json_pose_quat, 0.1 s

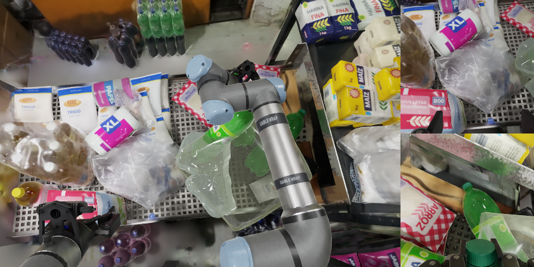R 731 -168 239, -4 -68 -74, -90 -30 32, 31. L 379 306 414, 46 0 -89, 0 -100 0, 87. Camera 365 46 1082, 29 -1 -96, -3 -100 0
{"right": {"position": [0.731, -0.168, 0.239], "rotation": [0.316, 0.785, -0.501, 0.179], "gripper": 0.031}, "left": {"position": [0.379, 0.306, 0.414], "rotation": [0.001, 0.971, 0.000, 0.238], "gripper": 0.087}}

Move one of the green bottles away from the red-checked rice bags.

{"right": {"position": [0.711, -0.182, 0.237], "rotation": [0.324, 0.759, -0.542, 0.157], "gripper": 0.000}}
